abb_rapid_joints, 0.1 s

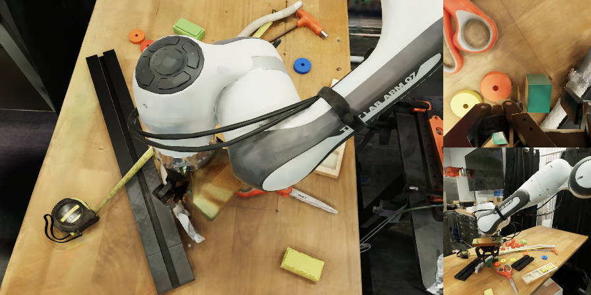R joints 9 33 10 -94 -7 127 57, 653 211 33, -1 0 -100, 58 81 0, 45. Camera 574 450 685, 5 -44 -90, -100 -8 -1
MoveAbsJ [9.4,32.7,10.2,-94.1,-7.1,126.9,57.2], vmax, fine, tool0;
g_MoveTo 45.3;

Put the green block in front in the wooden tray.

MoveAbsJ [9.4,32.1,10.1,-94.6,-7.4,126.8,57.4], vmax, fine, tool0;
g_MoveTo 46.1;
